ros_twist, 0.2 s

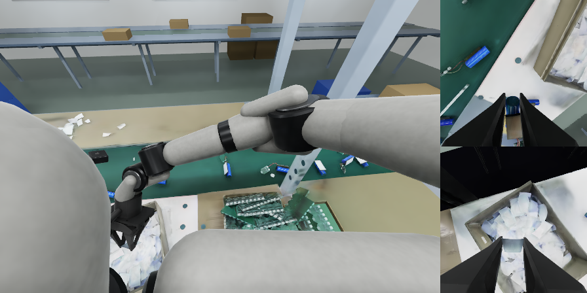R 173 293 147, -56 12 -82, 21 98 0, 28. L 310 480 148, -6 -9 -99, -72 -69 10, 19. Base. Camera 66 62 612, 70 1 -72, 2 -100 0

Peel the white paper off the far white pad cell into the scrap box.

right_twist: {linear: {x: -0.010, y: 0.012, z: -0.131}, angular: {x: -0.03, y: 0.04, z: -0.08}}
right_gripper: {position: 0.024}
left_twist: {linear: {x: -0.100, y: 0.224, z: 0.015}, angular: {x: 0.26, y: -0.45, z: -0.73}}
left_gripper: {position: 0.000}
cmd_vel: {linear: {x: 0.000, y: 0.000}, angular: {z: 0.00}}
